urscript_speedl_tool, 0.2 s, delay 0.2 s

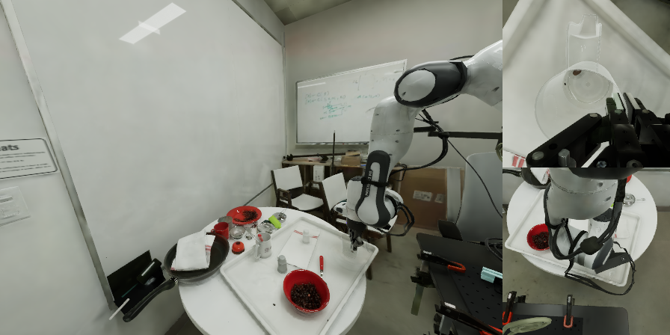R 429 576 669, 2 100 7, -20 7 -98, 4. Camera 654, -2 24 97, 100 7 0

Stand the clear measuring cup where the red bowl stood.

speedl(in_tool([-0.002, -0.001, 0.000, 0.00, 0.02, 0.00]), a=5)
rq_move(146)
